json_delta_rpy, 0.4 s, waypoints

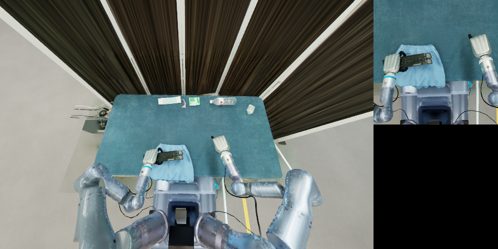R 369 -207 105, 1 15 -99, 94 34 6, 89, tips -22 75 136, -30 152 139, -33 76 90, -45 76 72, -61 78 61. L 280 166 73, 0 -50 -86, 99 13 -7, 63, tips -3 84 129, 11 137 141, 18 76 89, 32 78 74, 50 79 67. Camera 227 -7 858, 36 1 -93, 3 -100 0

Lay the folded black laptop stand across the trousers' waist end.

{"right": {"position": {"x": 0.2, "y": 0.1, "z": 0.1}, "rotation": {"roll": 0.0, "pitch": 0.1, "yaw": 0.0}, "grip": 0.99, "thumb": {"thumb_x": 0.1, "thumb_y": 0.8, "thumb_z": -0.5}}, "left": {"position": {"x": -12.6, "y": -33.9, "z": -14.4}, "rotation": {"roll": -0.2, "pitch": 0.3, "yaw": -9.1}, "grip": 0.17, "thumb": {"thumb_x": 0.0, "thumb_y": -0.1, "thumb_z": 0.1}, "index": {"index_x": 0.0, "index_y": -0.1, "index_z": 0.0}}}
